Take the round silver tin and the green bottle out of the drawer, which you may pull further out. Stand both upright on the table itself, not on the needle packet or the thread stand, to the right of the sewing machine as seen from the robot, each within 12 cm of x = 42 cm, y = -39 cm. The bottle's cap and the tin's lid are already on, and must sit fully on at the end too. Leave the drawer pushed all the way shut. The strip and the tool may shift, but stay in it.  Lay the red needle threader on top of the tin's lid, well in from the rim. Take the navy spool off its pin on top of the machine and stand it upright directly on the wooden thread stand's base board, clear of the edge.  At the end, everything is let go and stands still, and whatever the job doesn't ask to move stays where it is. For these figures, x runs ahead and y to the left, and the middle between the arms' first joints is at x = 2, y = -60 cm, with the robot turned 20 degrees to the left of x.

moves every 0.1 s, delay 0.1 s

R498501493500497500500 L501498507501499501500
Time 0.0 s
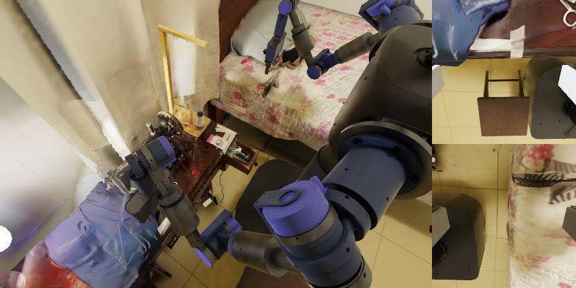C556 R582696506499600499552501585090e635681483 L456694309499600500555501583090e500681274

R494501486500494501500 L501498510501498503500
R489505470500488502500 L503495526503497506500
R485507456500483502500 L505492539505496509500
R481509442500477502500 L508488553507495512500
R478511435500474503500e498507479 L509486561508493514500
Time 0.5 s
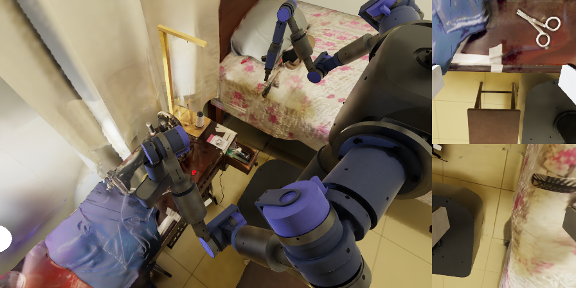C556 R577699492498600498535502594090e635683477 L458691323488599505550502587090e504681281

R477512432499474503500e497506479 L506483564508493514500
R477511432500473503500 L503481564508493515500
R477511431500473503500 L498481557509494519500
R477510431499473504500 L494481550510496522500
R477510431499473504500 L492483539510496525491
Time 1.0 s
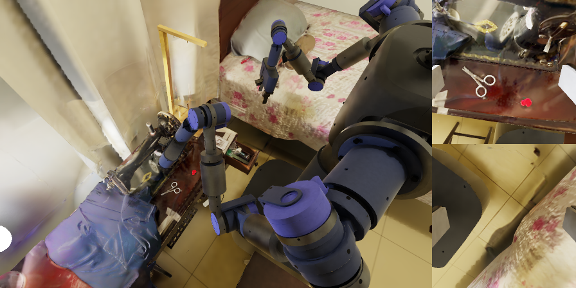C556 R566706457495600496487504599090e632686465 L459679357456588519538499592090e511681294

R477510431500473503500 L490485533510497528491
R476510431500473503500 L488486530509497529491
R476510431500473504500 L487485529509497530493
R477510432500473504500 L488486524507498526493
R477509432500473503500 L489488520506498522494e501502489
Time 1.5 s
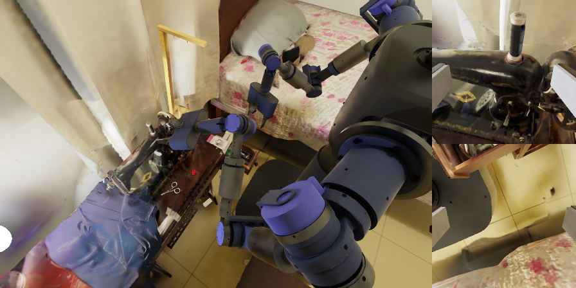C556 R553713418493599491437502578090e624685452 L454668377416545529532499595074e515684285

R479507440499477503500 L491492512504498514500e501501494
R482505448499480503500 L494498506501499508500
R488503465500486502500 L496500502500499504500
R491500477500491502500 L497502499
R495499489500496501500 L498503497
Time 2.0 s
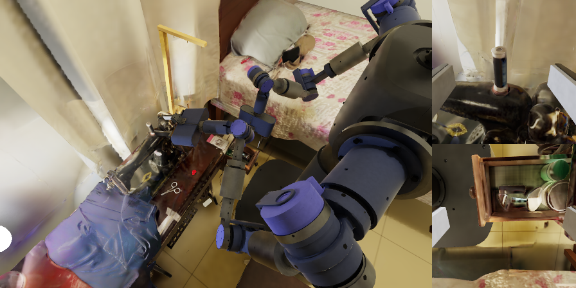C556 R546717396494599488417501556090e617682444 L451666381409531529530499595072e514684283

R497497496e495498503 L498503497
R498497498e496498504 L498503497
R498497499 L498503498
R498497499 L499502499
R498497499
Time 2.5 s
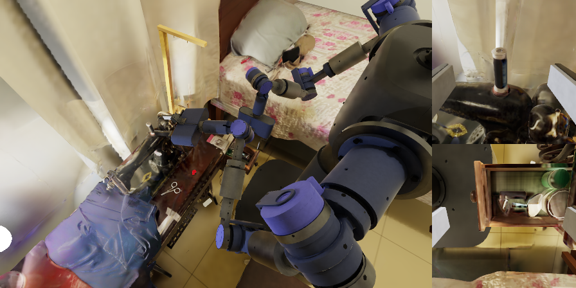C556 R546717395494599488416501555090e615682444 L451665381409531529530499595072e514684283

hold
hold
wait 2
R503505498500500501494 L494504501500500500488
R506511497500500501494 L489509502500500500488
R512523494499500501481 L480514504500500500481
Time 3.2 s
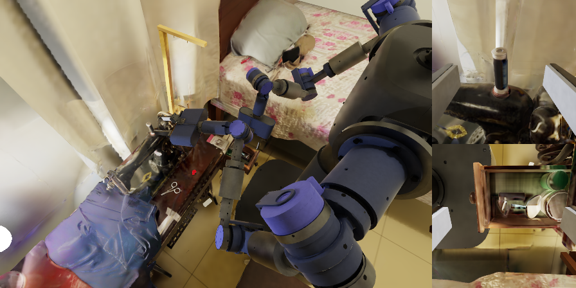C556 R546719394493599488416500554085e618683444 L449667382409531529530499595062e513684282

R517533491499500501482 L474517507500500500484
R520542490499499500473 L477513506500500500494
R518545489498499501478 L483507505
R512541491499500501491 L491503502
R507536493 L497500500
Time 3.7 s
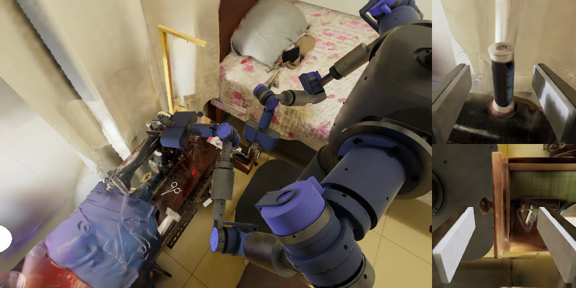C556 R554739389490598485416500554047e630688445 L439673384409531529530500595047e510683281

R502525496
R500516498
R499508499500500500483 L501500500500500500483
R500502500500500500484 L500500500500500500483
R500500500500500500476 L500500500500500500476
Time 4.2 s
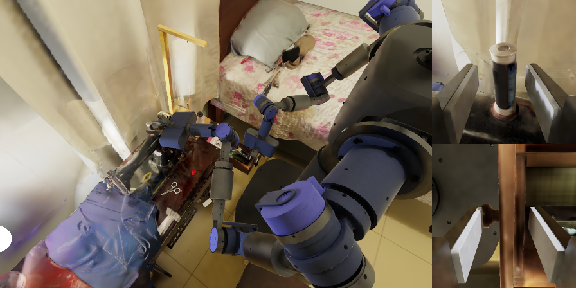C556 R554746388490598486416500554033e634689444 L439673384409531529530500595034e509683281

R500500500500500500481 L500500500500500500480
R501500499499500500492 L500500500500500500491
R500500499499500500492 L500500500500500500492
R500500500500500499492e497499504 L500500500500500500492
Re497499504
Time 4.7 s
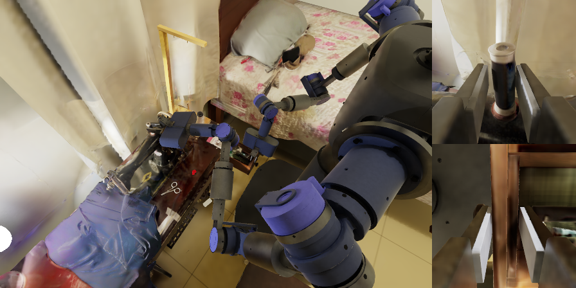C556 R554747388490598485416499554020e634689445 L439673384409531529530500595021e509683281

hold
hold
R504500497 L500494500
R508500495 L500487500
R513501492 L500473500
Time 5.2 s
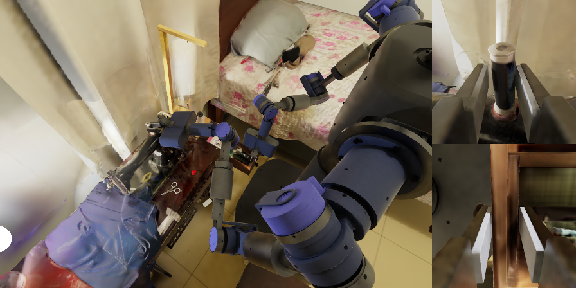C556 R555747387490598485416499554020e634689445 L439671384409531529530500595021e509682283

R517501490 L500460500
R522500487 L501457502
R524500484 L503460503
R523501486 L514476510501504500490
R520501488 L524490517501507500490
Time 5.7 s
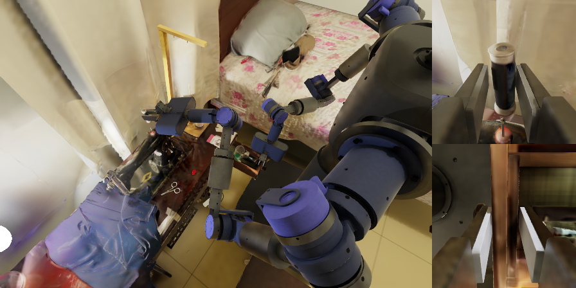C556 R566747380490598486416499554020e640691442 L441651386410530531532499595021e507680290

R515501491 L538503525500510500490
R511500493 L549508532500512500490
R506500496 L553518534500515500490
R502500499 L553526534500516499490
L544541527499512499490
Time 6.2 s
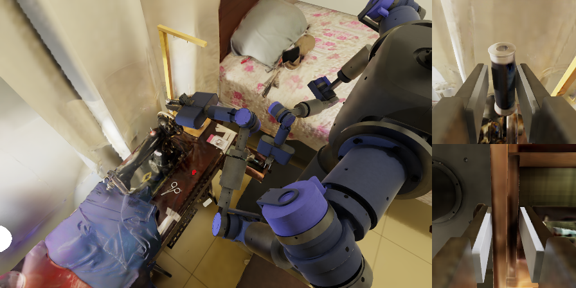C556 R570747377490598485416499554020e644691441 L465658402420530551553499585021e513682290

L535553522499508500490
L524563515499505500490
L515566509500504500490
L511567506500504501490
L511567506499504501490
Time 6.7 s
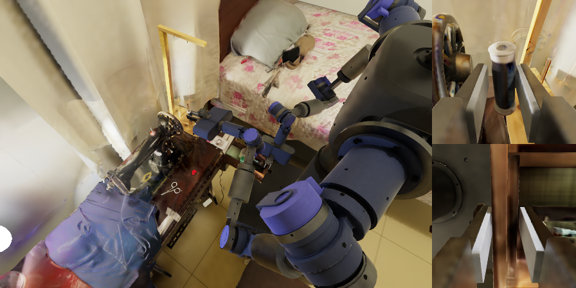C556 R570747377490598485416499554020e644691441 L477686410425530559561498579021e518685282

Re497500505 L509558505499503500490
Re497500506 L507548504499503500490
L505532503
L503520502
L502508501
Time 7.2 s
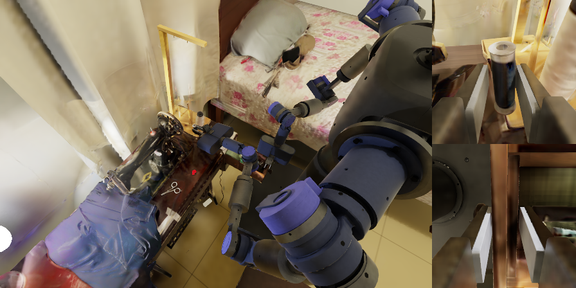C556 R570747377490598485416500554020e643691442 L480711412428531562565499576021e519686278

L501502501
hold
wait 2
L497502505500502500490
L494504510500503500490
L488509517500505500490
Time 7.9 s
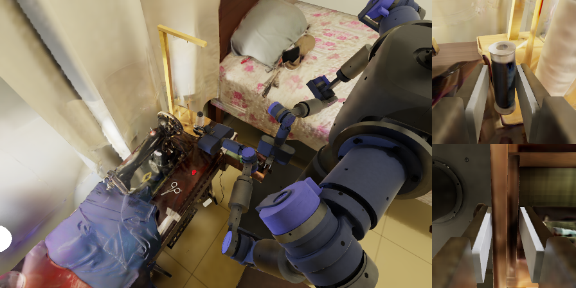C556 R570747377490598485416500554020e643691442 L481713414430531564567499574021e518686279

L484512523500507500490
L483511522500506501490
L485509520500505501490
L489509514500503500490
L491509510
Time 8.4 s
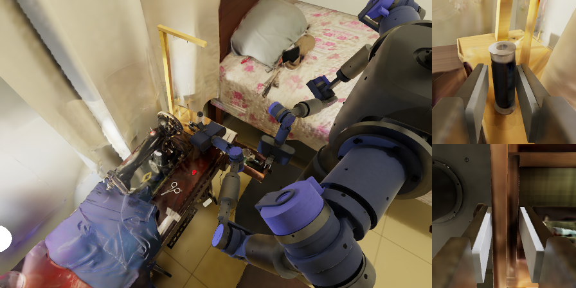C556 R570747377490598485416500554020e643691442 L474719424436531570573499568021e512683283

L495507505
L499505502
L500503500
hold
hold
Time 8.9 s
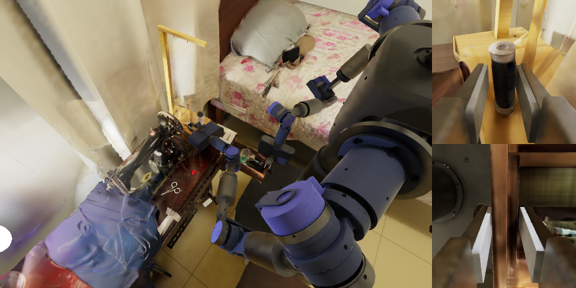C556 R570747377490598485416500554020e643691442 L472721426436530570574499568021e511682285

hold
L500500500500500500514
L500500500500500500511
hold
hold
L504499495
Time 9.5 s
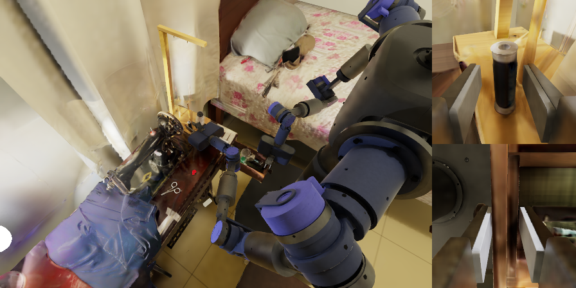C556 R570747377490598485416500554020e643691442 L472721426436530570574499568032e511683284

L508498491
L512497486
L515495484
L519489479
L523483474
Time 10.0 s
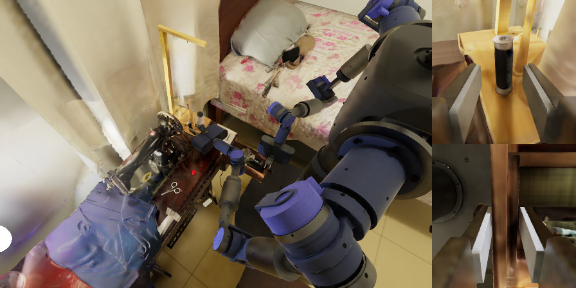C556 R570747377490598485416500554020e643691442 L477719420436530570574499568032e513684278

L520481465496501497500
L517480456492502494500
L506484453485502487500
L499488453478504481500
R500500500500500500514 L495489452477504479500
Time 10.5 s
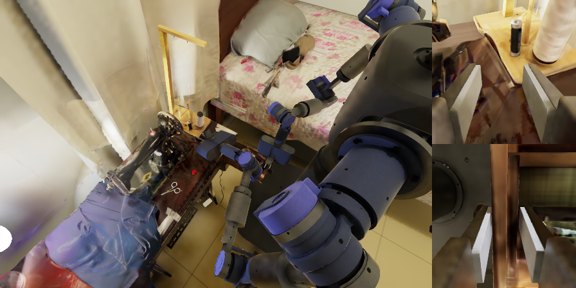C556 R570747377490598485416500554020e643691442 L485709396447556563577501564032e510684264

R500500500500500500514 L494491451477504480500
R500494500500500501506 L496495460479511485500
R500488500 L498499469482517489500
R499476501e488498501 L497502476485522493506e473485496
R498466502e483497500 L498501482488527496506e475485495
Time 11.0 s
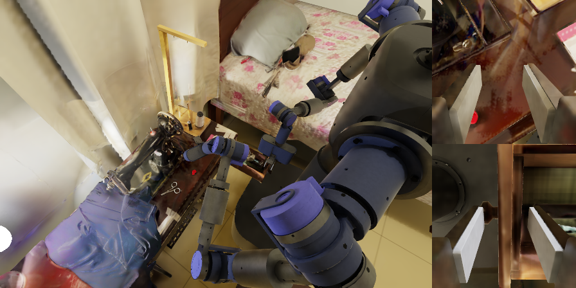C556 R571743377491598485416500554034e642691442 L484708378475585546589502545033e495677263

R488469508500500500507 L499503484489528496507
R480477514500500500507 L498504483488528496505
R467487524500500500517 L498504483488528497506
R457494532500500500515 L499504484489528497500
R454497535500500500518 L499504486491524497500e486488511
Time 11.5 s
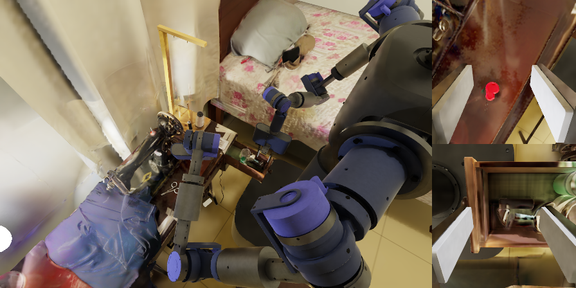C556 R561731384491598485416501554054e632688445 L484711369502595531600500492045e482668263

R456499533500500501513 L499504488492520497500e491492512
R468510524500501501507 L500503493494513498500
R478519516 L499501496497507499500
R489519509 L500501498498504500500
R495515504
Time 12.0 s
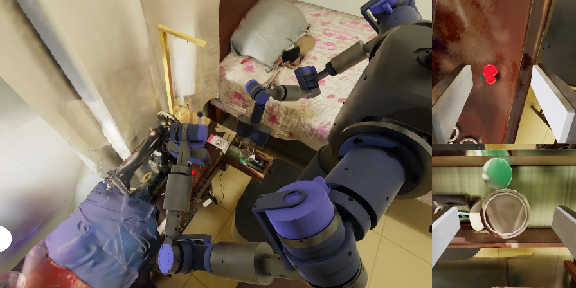C556 R543736398490598485416500555073e623685451 L484713364512598518594495465046e477664267

R499508501
R500502500
hold
hold
R503504500
R506508499500499499500
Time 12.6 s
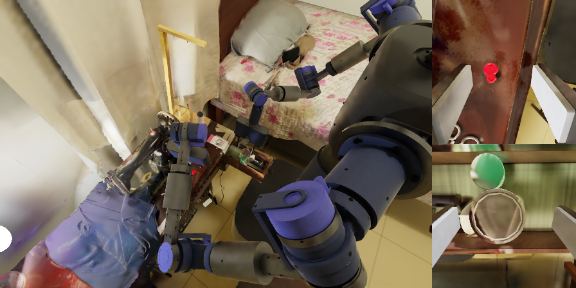C556 R543739398490598485416500555073e624686451 L484713364512598518594495465046e477663268

R505515499
R503520499
R502519500
R501515500
R500507500501500500488
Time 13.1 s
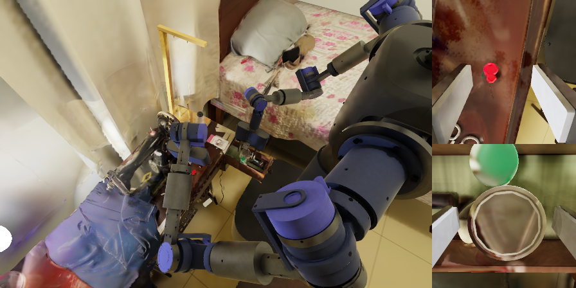C556 R545747397491598484416501554073e626686451 L484713364512598518594495465046e477663268

R500502500501500500488
R500501500500500500478
R500501500500500500481
R500500500500500500490
R500500500500500500490
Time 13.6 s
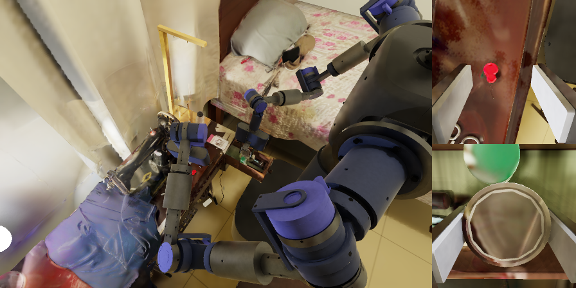C556 R545748397491598485416500554054e626687451 L484713364512598518594495465046e477663268

R500500500500500500490
hold
R500493500
R500486500
R500471500
R500457500
R497450501
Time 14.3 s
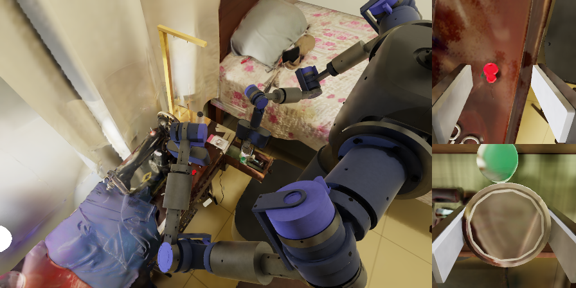C556 R546740398492599486416500553054e624686452 L484713364512598518594495465046e477663268

R496447502
R485459511
R475473519
R462487532
R453496539
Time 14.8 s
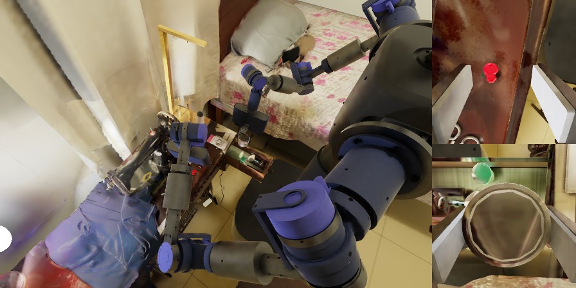C556 R536719405491599485415501553054e612679454 L484713364512598518594495465046e477663268

R456501537500502500490
R463503530
R479508518
R491511507
R498507503
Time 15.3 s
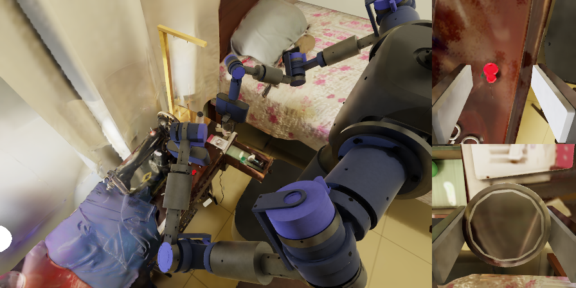C556 R520722419491598485417500555054e603673460 L484713364512598518594495465046e477663268

hold
hold
hold
R500504499
R499507500
R499508500
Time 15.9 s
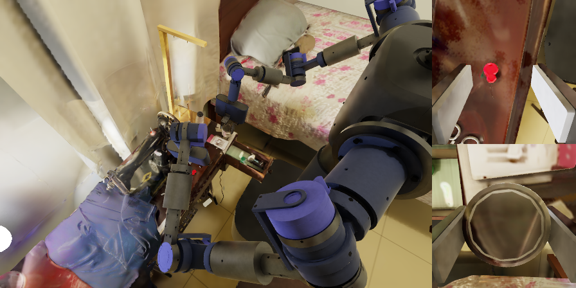C556 R520723418491598485417501555054e604674460 L484713364512598518594495465046e477663268

R500508500
R501505500
R500502500
R500500500500500500514
R500500500500500500514
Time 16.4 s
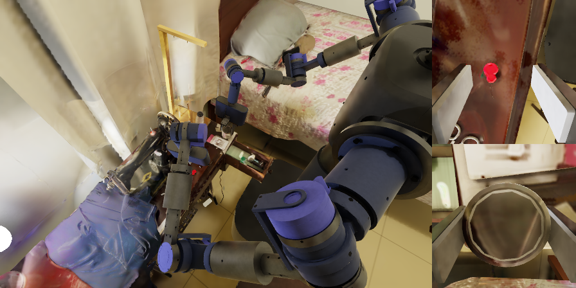C556 R520726418491598485417501555061e605674459 L484713364512598518594495465046e477663268

R500500500500500500506
hold
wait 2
R500494500
R500488500
R501479499
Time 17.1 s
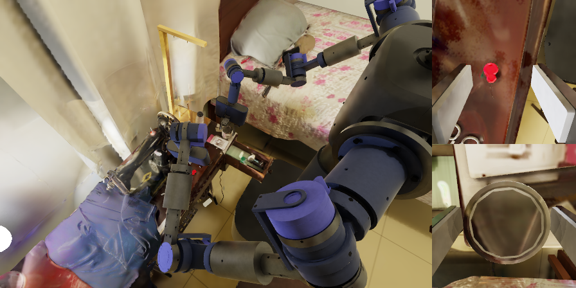C556 R520725419491599485416501555067e604674459 L484713364512598518594495465046e477663268

R501471497
R508480488
R514491479499499501500
R525500466498499501492
R532504457498500501492
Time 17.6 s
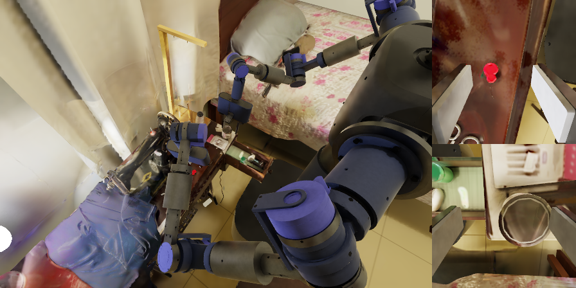C556 R526716410490598484416500554062e605675456 L484713364512598518594495465046e477663268

R535511452498499500490
R534515452498499501492
R526525464499500501495
R519534475
R511538487
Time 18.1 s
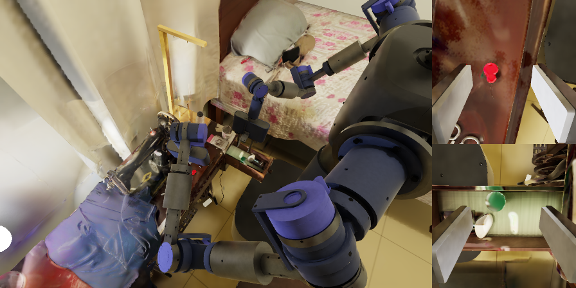C556 R540724390489598482416500554052e616682447 L484713364512598518594495465046e477663268

R505539495
R502529499
R501519500
R500509500
R500503500
